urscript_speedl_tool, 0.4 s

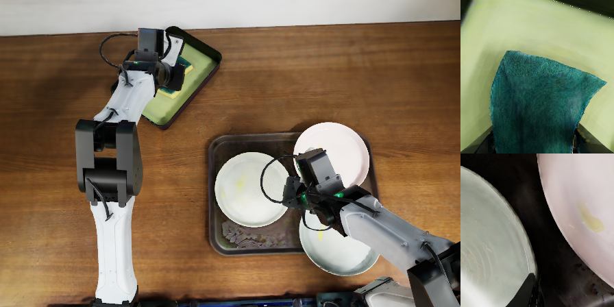R 141 872 245, -24 90 37, 95 29 -8, 4. L -156 875 569, 15 82 54, 96 0 -27, 45. Camera 898, 0 93 36, 100 0 0

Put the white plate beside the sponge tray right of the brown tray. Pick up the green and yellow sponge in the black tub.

speedl(in_tool([0.000, 0.000, 0.000, 0.00, 0.00, 0.00]), a=5) # right
rq_move(255) # right
speedl(in_tool([0.010, 0.075, -0.153, -0.08, -0.03, 0.10]), a=5) # left
rq_move(173) # left
